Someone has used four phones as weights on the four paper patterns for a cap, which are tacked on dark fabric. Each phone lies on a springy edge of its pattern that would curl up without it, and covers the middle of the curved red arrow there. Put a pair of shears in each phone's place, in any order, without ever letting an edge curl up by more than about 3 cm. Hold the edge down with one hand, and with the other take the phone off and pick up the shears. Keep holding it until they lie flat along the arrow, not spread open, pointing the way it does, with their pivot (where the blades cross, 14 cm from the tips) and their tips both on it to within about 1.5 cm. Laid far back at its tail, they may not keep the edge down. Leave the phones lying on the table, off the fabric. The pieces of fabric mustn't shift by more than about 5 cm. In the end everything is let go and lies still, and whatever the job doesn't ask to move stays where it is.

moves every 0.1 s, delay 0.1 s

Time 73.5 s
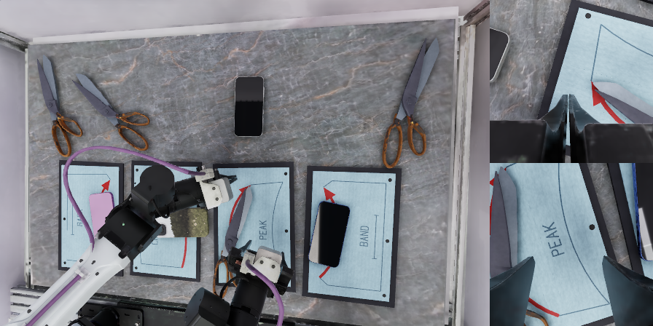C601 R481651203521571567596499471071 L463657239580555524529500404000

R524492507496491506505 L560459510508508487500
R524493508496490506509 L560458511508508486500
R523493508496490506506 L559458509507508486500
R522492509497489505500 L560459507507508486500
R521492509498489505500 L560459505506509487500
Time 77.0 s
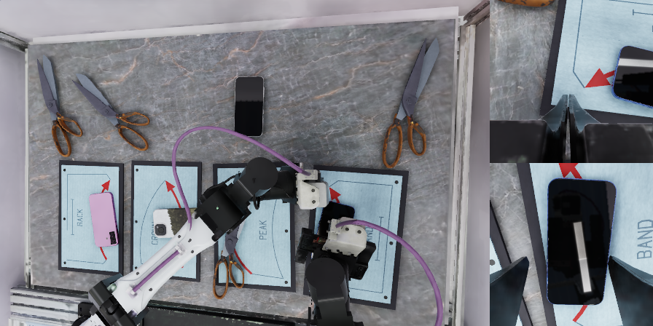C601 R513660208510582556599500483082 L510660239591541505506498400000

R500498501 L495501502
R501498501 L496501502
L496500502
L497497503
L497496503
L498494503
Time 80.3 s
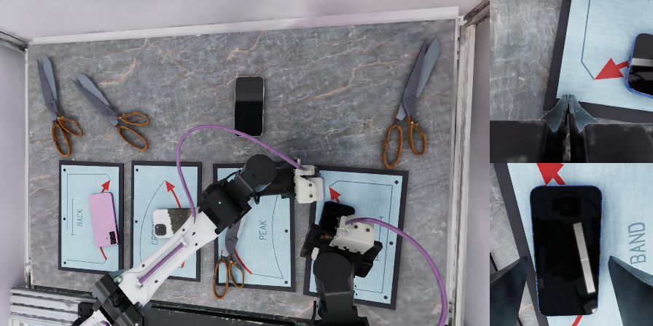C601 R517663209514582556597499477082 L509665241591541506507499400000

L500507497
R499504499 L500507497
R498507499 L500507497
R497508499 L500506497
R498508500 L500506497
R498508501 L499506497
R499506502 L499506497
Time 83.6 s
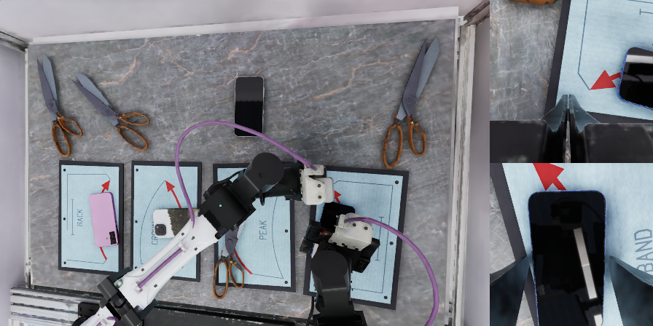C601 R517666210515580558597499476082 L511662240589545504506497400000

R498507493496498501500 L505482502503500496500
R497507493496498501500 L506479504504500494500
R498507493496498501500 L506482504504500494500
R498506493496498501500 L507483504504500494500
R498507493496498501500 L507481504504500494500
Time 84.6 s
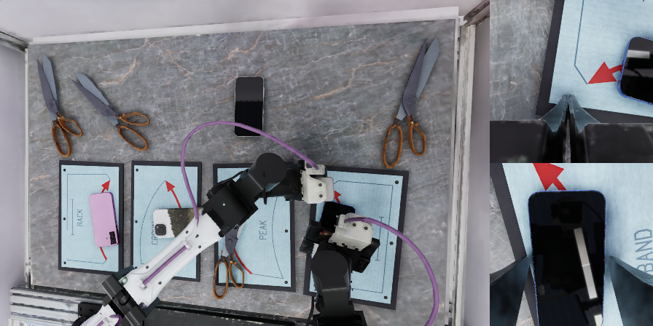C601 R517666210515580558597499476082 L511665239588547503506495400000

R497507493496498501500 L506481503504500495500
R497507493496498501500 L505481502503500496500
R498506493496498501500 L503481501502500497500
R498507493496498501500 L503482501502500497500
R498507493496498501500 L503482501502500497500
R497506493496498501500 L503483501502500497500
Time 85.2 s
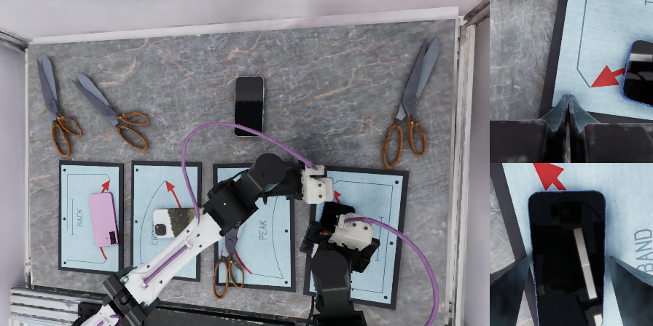C601 R517666210515580558597499476082 L511665240589545504506497400000

R498506493496498501500 L502484500
R498506493496498501500 L502485500
R498507493496498501500 L501486500
R497507493496498501500 L501490500
R497507493496498501500 L500496500
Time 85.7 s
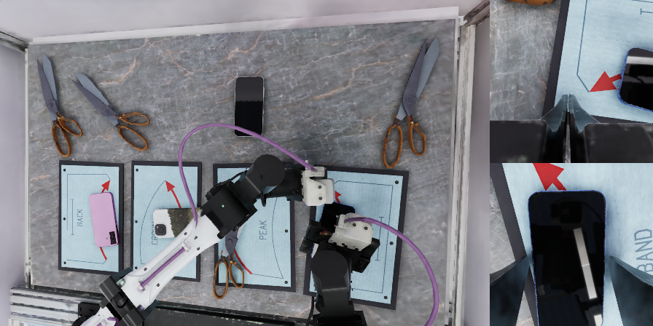C601 R517666210515580558597499476082 L512661240590543505506499400000

R498506493496498501500 L500503500
R498506493496498501500 L499507499
R498507493496498501500 L499507499
R497507493496498501500 L499507499
R497506493496498501500 L499507499
R498507493496498501500 L499507499
R498507493496498501500 L499507499
R498507493496498501500 L499507499
R497507493496498501500 L499511499
R498506493496498501500 L500515499
R498506493496498501500 L500514499
R498507493496498501500 L501514500
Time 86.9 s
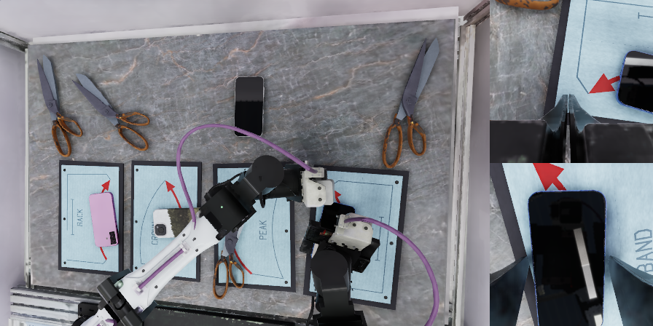C601 R517666210515580558597499476082 L512660240590542505506499400000

R497507493496498501500 L502515501
R497506493496498501500 L502517500
R498506493496498501500 L502519500
R498507493496498501500 L502522500
R498507493496498501500 L501525499
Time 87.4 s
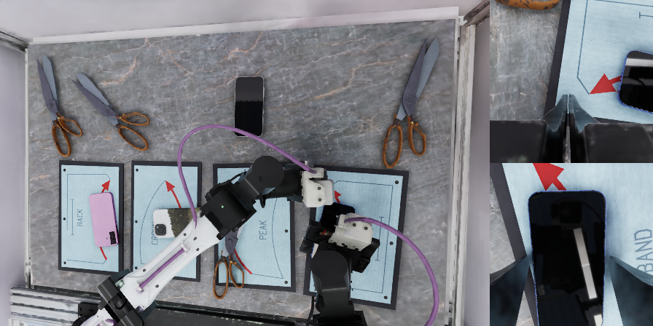C601 R517666210515580558597499476082 L512661240591542506506499400000

R497507493496498501500 L501524500
R497506493496498501500 L500523500
R498506493496498501500 L500521500
R498507493496498501500 L500519500
R498507493496498501500 L500518500
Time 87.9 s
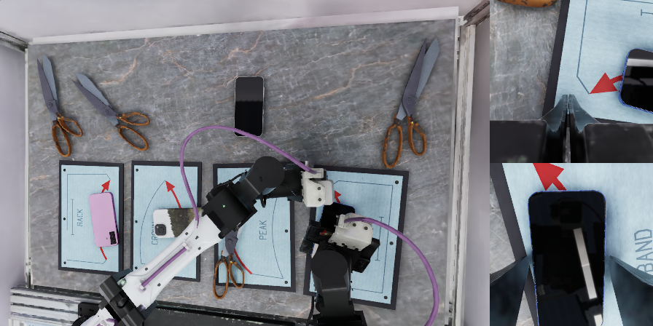C601 R517666210515580558597499476082 L513662240591541506506500400000

R497507493496498501500 L500519500
R497506493496498501500 L500518499
R498507493496498501500 L500514499
R498507493496498501500 L500506499
R498507493496498501500 L499507499
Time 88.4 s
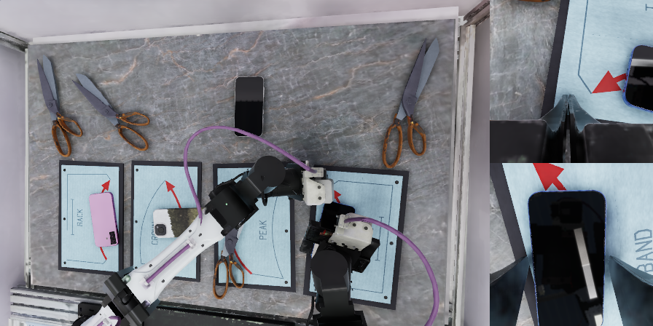C601 R517666210515580558597499476082 L513665240591541506506500400000

R497507493496498501500 L498507499
R498506493496498501500 L498506499
R498507493496498501500 L498506499
R498507493496498501500 L498506499
R497507493496498501500 L498506499
R497506493496498501500 L498506499
R498507493496498501500 L498506499
R498506493496498501500 L498506499
R498507493496498501500 L499505499
R497507493496498501500 L498505499
R497506493496498501500 L498505499
R498507493496498501500 L498505499
R498506493496498501500 L498505499
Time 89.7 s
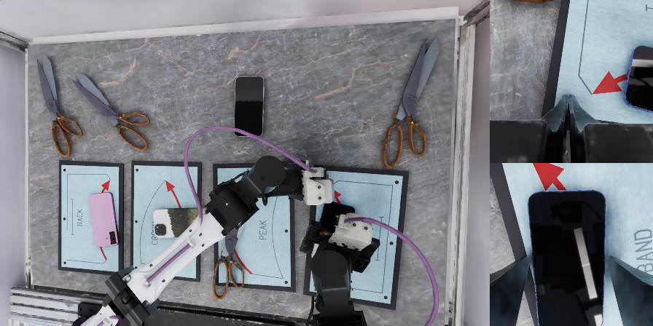C601 R517666210515580558597499476082 L513665241591541506506500400000

R498506493496498501473 L498505498
R497507493496498501473 L498505499
R497507493496498501479 L498505499
R498506493496498501485 L498505499
R499506493496499501485 L498505499
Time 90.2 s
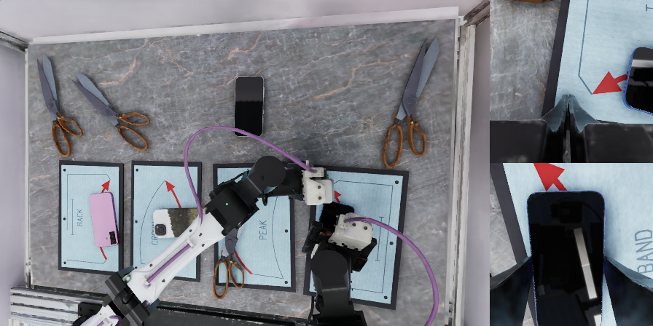C601 R517666210515580559597499476072 L513665241591541506506500400000

R499506493496499501485 L498505499
R498489496499499501490 L498505499
R497472498503498502490 L498505499
R500460500502498502490 L498505499
R502447506503497502490 L498505499
R510443523506497501490 L498505499
R519444534507497500490 L498505499
R526455539507496499490 L498505499
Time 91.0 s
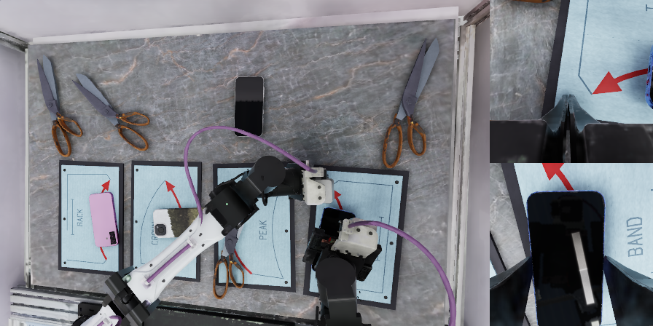C601 R517658209512582555597502477072 L513665241591541506506500400000

R528465541505494498490 L498505499
R527474545505493498490 L498505499
R525477548506492498490 L498505499
R523476554508492498490 L498505499
R522474558509492498490 L498505499
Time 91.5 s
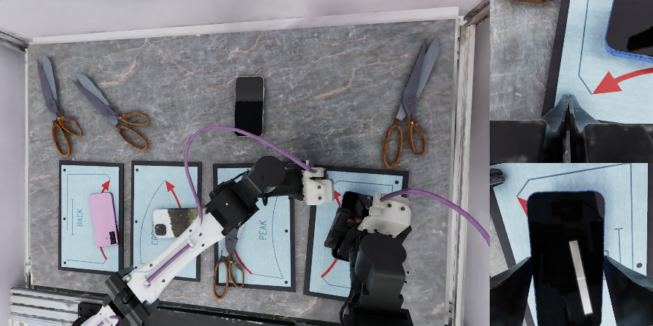C601 R527655219510585552598502479072 L513665241591541506506500400000

R520472563511492498490 L498505499
R519471565511492498490 L498505499
R516471566512493497490 L498505499
R513472566511493497490 L498505499
R509473564511494497490 L498505499
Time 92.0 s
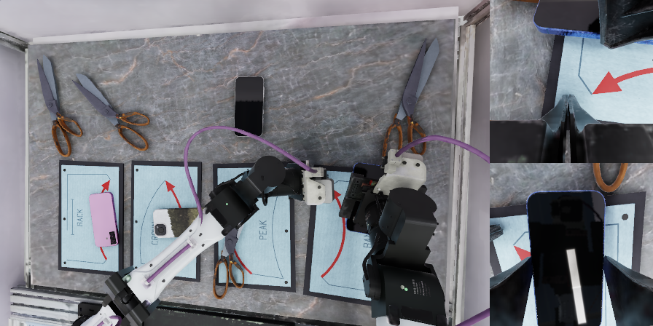C601 R533656235506586551599502485072 L513665241591541506506500400000

R507473563510494497490 L498505499
R503474561509494497490 L498505499
R499474559508494497490 L498505499
R493474558508494497490 L498505499
R489475556507494498490 L498505499
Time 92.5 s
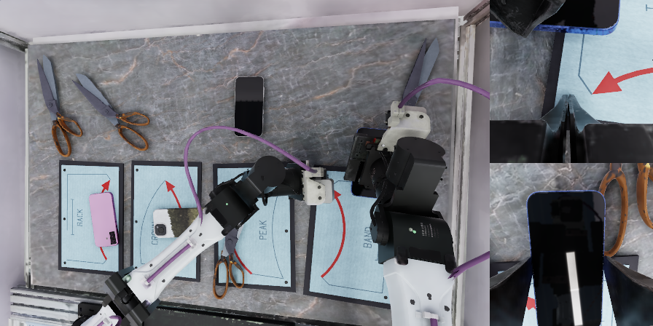C601 R534657254505585552599502489072 L513665241591541506506500400000

R485477554507494498490 L498505499
R485478553507495498490 L498505499
R484484549507496498490 L498505499
R484488546506496498490 L498505499
R489485535507497498490 L498505499
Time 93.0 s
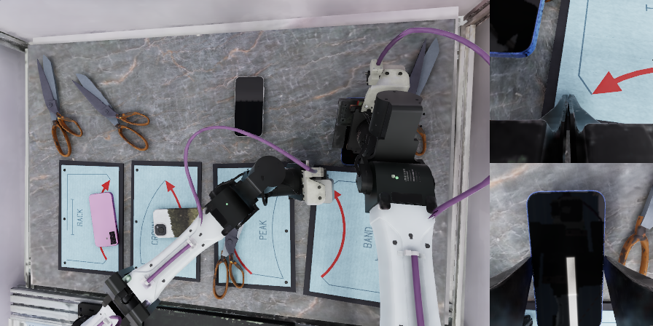C601 R527659270501585552600502495072 L513665241591541506506500400000

R494489526507498498490 L498505499
R499491519508499498490 L498505499
R501491520509500498490 L498505499
R502492520509500498490 L498505499
R502493519508500498490 L498505499
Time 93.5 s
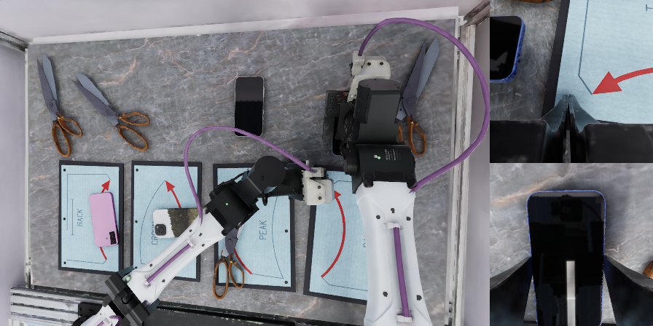C601 R523664274499586551600502498072 L513665241591541506506500400000

R503492516508500498490 L498505499
R503490516508500498490 L498505499
R504491515508500498490 L498505499
R504491514508500498490 L498505499
R504493513507500498490 L498505499
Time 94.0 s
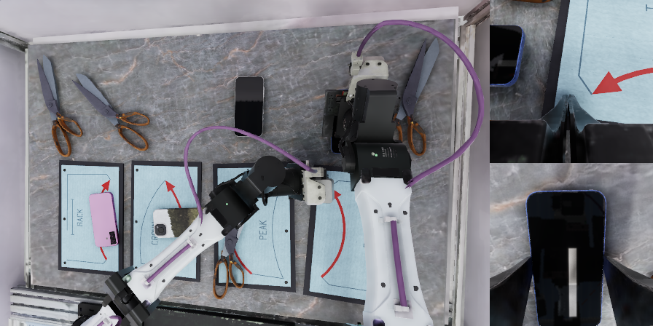C601 R523667275499585552600502498072 L513665241591541506506500400000

R503493513507500498490 L498505499
R503493512506500498490 L498505499
R503495511505500498490 L498505499
R503497509505500498490 L498505499
R502497509504500498490 L498505499
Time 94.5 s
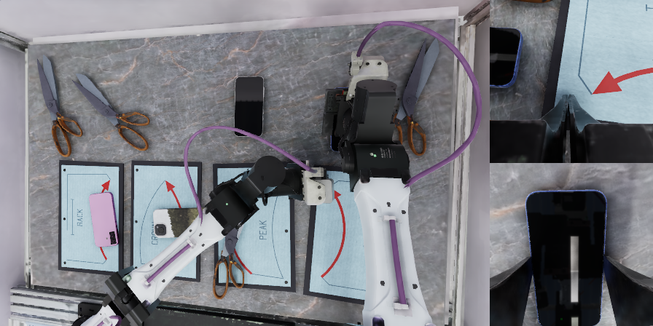C601 R524668277500584554600501498072 L513665241591541506506500400000

R502497508504500498490 L498505499
R502497506503500499490 L498505499
R503497506503500499490 L498505499
R503497506 L498505499
R502497506503500499490 L498505499
R502497506 L498505499
R501497505 L498505499
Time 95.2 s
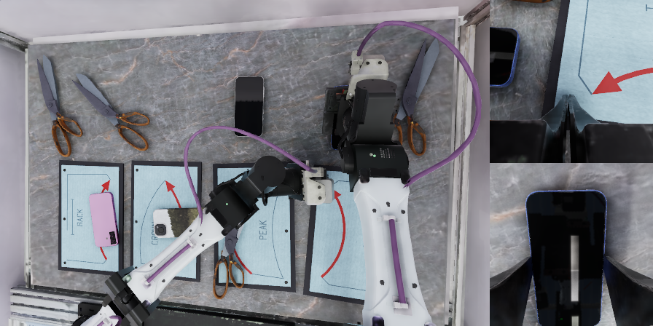C601 R524668278500583556600501498072 L513665241591541506506500400000

R502497504 L498505499
R501497503 L498505499
R501497502 L498505499
R501497502 L498505499
R501497502 L498505499
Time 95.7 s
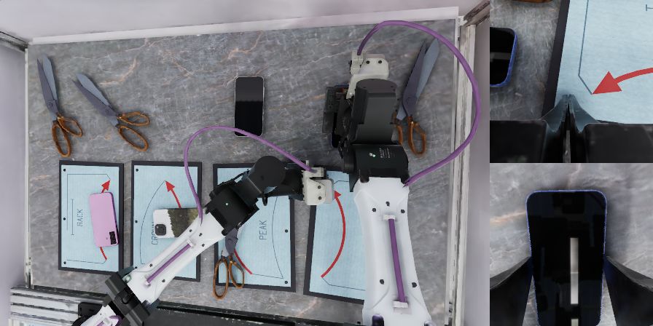C601 R524668278500582557600501498072 L513665241591541506506500400000

R501497501 L498505499
R500497501 L498505499
R501497501 L498505499
R501497501 L498505499
R501498501 L498505499
R500497501 L498505499
R500498501 L498505499
R500498501 L498505499
R501498501 L498505499
R500498501 L498505499
R500498501 L498505499
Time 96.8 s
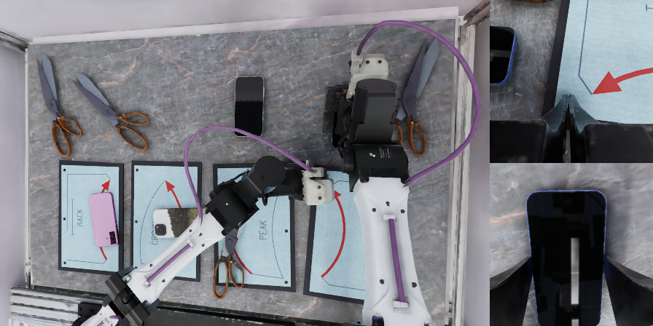C601 R524668278501582557600500498072 L513665241591541506506500400000

R499498501 L498505499
R499498501500500500514 L498505499
R500498501500500500512 L498505499
R500498501500500500511 L498505499
L498505499
L498505499
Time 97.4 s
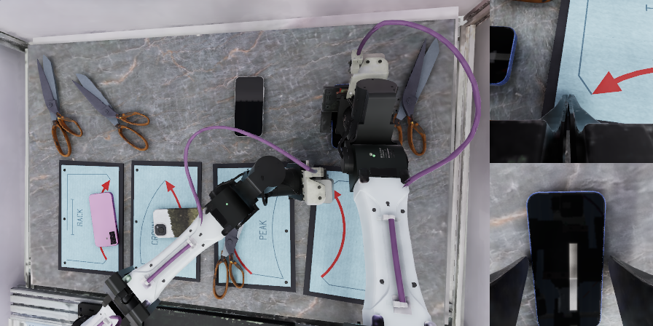C601 R524667279501582557600500498082 L513665241591541506506500400000

L498505499
L498505499
R500484502503500500500 L498505499
R500471503506500500500 L498505499
R500458504508500500500 L498505499
R500445505511500500500 L498505499
R511442505509503500500 L498505499
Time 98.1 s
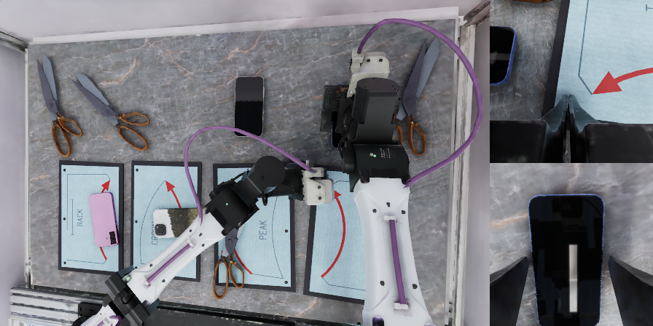C601 R524665279501581558600500498082 L513665241591541506506500400000

R521445504507506500500 L498505499
R534461502502510500500 L498505499
R546478497497513500500 L498505499
R553491493494515501500 L498505499
R551502492492516502500 L498505499
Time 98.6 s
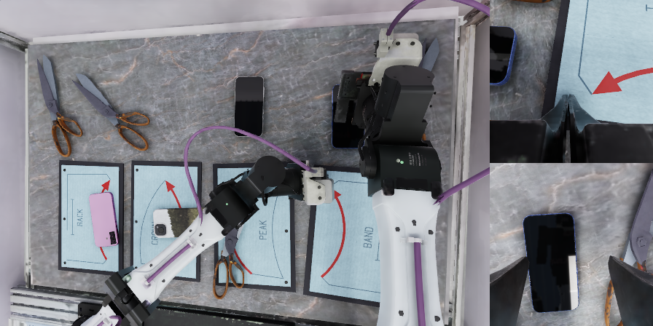C601 R532650283506576564600499492082 L513665241591541506506500400000

R535513491491512503500 L498505499
R528520489490511503490 L498505499
R523518489490510504490 L498505499
R523512492492510503492 L498505499
R523509493494509503500 L498505499
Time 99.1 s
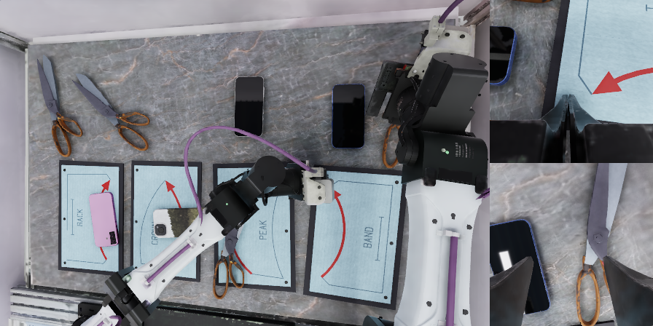C601 R545651283513580558598499480073 L513665241591541506506500400000

R520512491495508503489 L498505499
R514515491495507503489 L498505499
R510516493496506502492 L498505499
R509516495496506502500 L498505499
R509515495497506502500 L498505499
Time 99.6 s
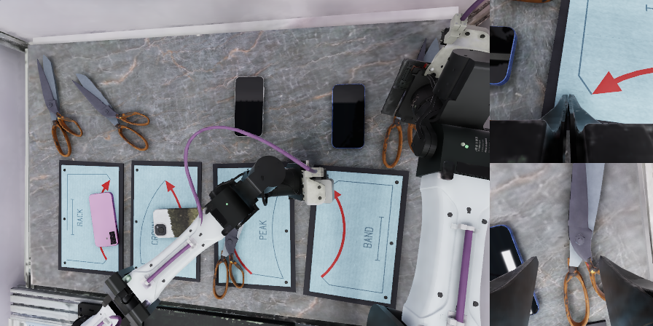C601 R551653282515582555597499475063 L513665241591541506506500400000

R511514496497506502500 L498505499
R512513496497506502500 L498505499
R511511496498505502500 L498505499
R508509495498504502500 L498505499
R505506495498504502500 L498505499
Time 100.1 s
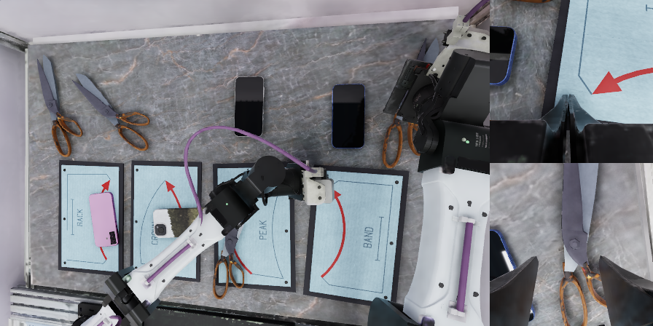C601 R553656283516583553596499472063 L513665241591541506506500400000

R504506495498503502500 L498505499
R504506495498503502500 L498505499
R504506495498503502500 L498505499
R503506496498503502500 L498505499
R502505496498502501500 L498505499
R500505498 L498505499
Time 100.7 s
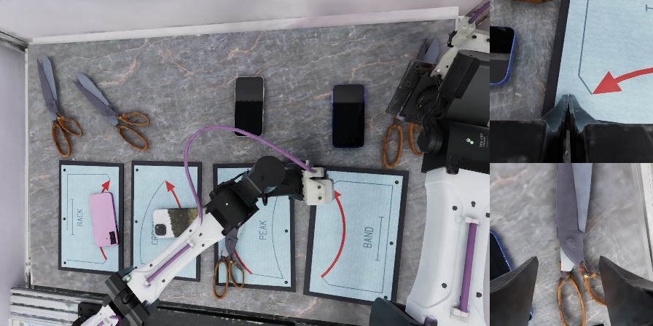C601 R554656282517584552595500470063 L513665241591541506506500400000

R499502499 L498505499
L498505499
L498505499
R500498501 L498505499
R500498501 L498505499
R500498501 L498505499
R500498501 L498505499
R500498501 L498505499
R500498501 L498505499
R499498501 L498505499
R500498501 L498505499
R500498501 L498505499
R499498501 L498505499
R499498501 L498505499
L498505499
L498505499
R501507502501501500500 L498505499
R503514503 L498505499
R503515503 L498505499
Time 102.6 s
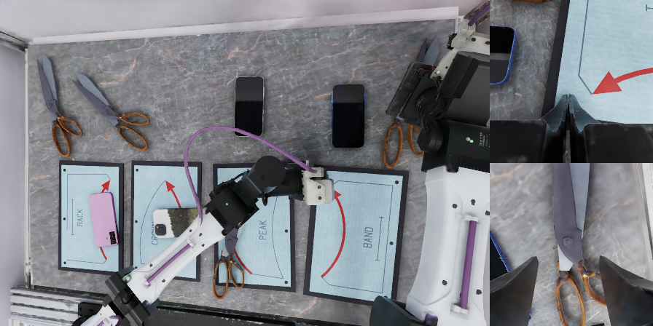C601 R555657281517584551595500469063 L513665241591541506506500400000

R502521501 L498505499
R501527497 L498505499
R501528495497501501500 L498505499
R501528495497501501500 L498505499
R501526496 L498505499
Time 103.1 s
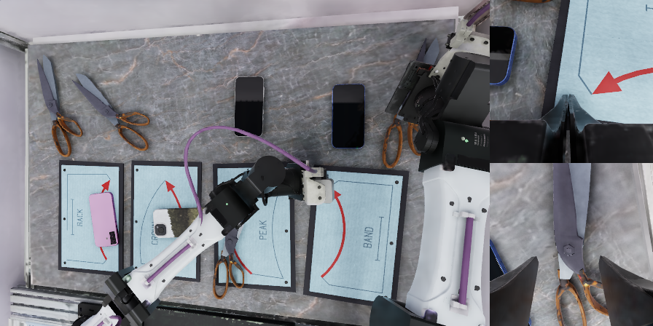C601 R555659283517583553595500469063 L513665241591541506506500400000

R501524496 L498505499
R501524496 L498505499
R501524495497501501500 L498505499
R501524495497501501500 L498505499
R500526494497501501500 L498505499
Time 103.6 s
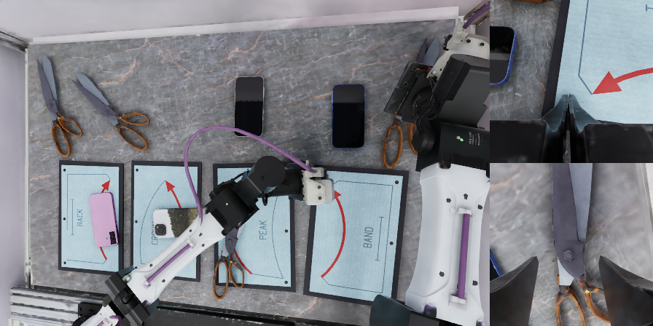C601 R555662283518582554595500469063 L513665241591541506506500400000

R500524494497501501500 L498505499
R500522494497501501500 L498505499
R500518495497501501500 L498505499
R500517495497501501500 L498505499
R500516494497501501500 L498505499
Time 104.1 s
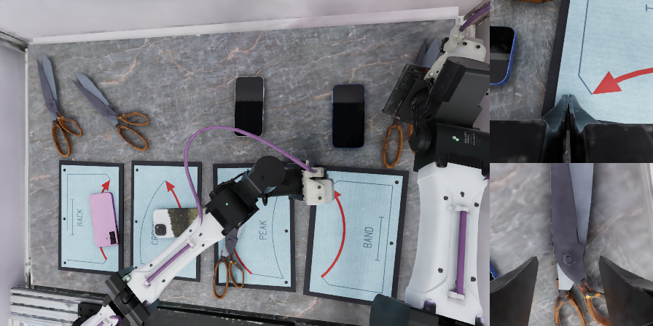C601 R555664283518583553595500469063 L513665241591541506506500400000

R500512495 L498505499
R500505497 L498505499
L498505499
L498505499
L498505499
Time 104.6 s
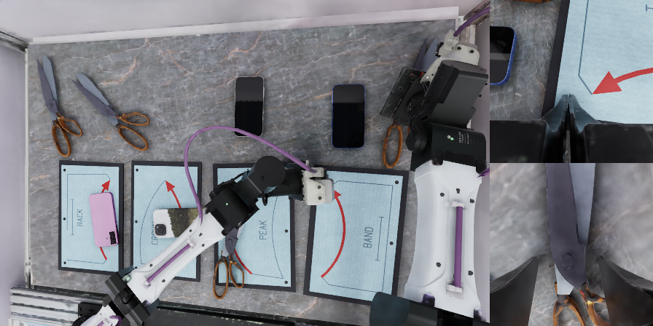C601 R555668282518584552595500468063 L513665241591541506506500400000

R501500498499500500460 L498505499
R500500498499500500460 L498505499
R500500498499500501460 L498505499
R499501499499499501482 L498505499
R499501499499499501482 L498505499
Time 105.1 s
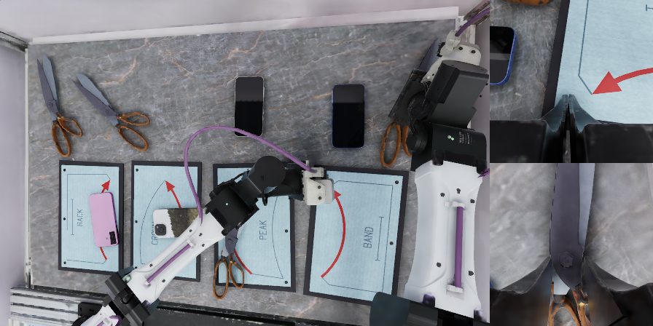C601 R555668282519584552594499467031 L513665241591541506506500400000

R499501499499499501482 L498505499
R499486501502499500490 L498505499
R500471503505499499490 L498505499
R500457504508499499490 L498505499
R501442505510499498490 L498505499
R498432498510497498490 L498505499
R495422491510495498490 L498505499
R496423496511495497490 L498505499
R499425505514496496490 L498505499
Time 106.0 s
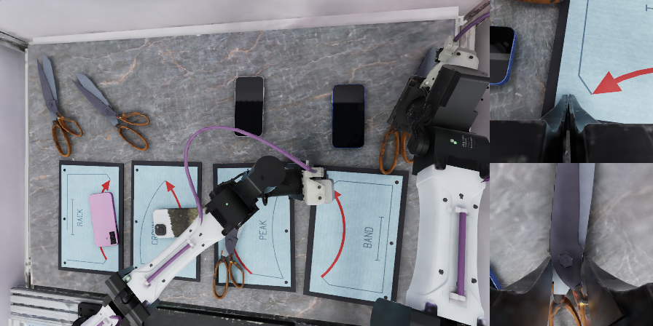C601 R553666277515587547595500469031 L513665241591541506506500400000

R503430516517497495490 L498505499
R499435505517495495490 L498505499
R493437492516493496490 L498505499
R488437480516492496490 L498505499
R487434481518491495490 L498505499
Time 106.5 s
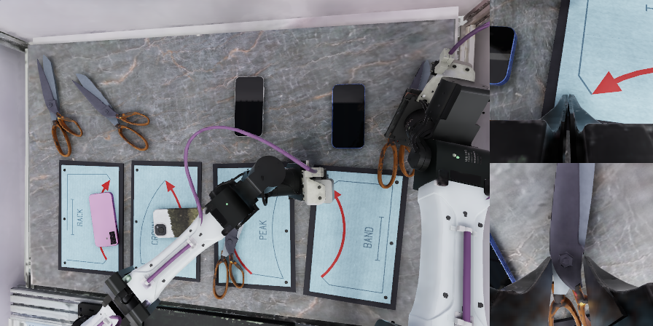C601 R550664268512589544596501472031 L513665241591541506506500400000

R488435488521490494490 L498505499
R487440491521490494490 L498505499
R486446490520489495490 L498505499
R484452488519489495490 L498505499
R484455487518489496490 L498505499
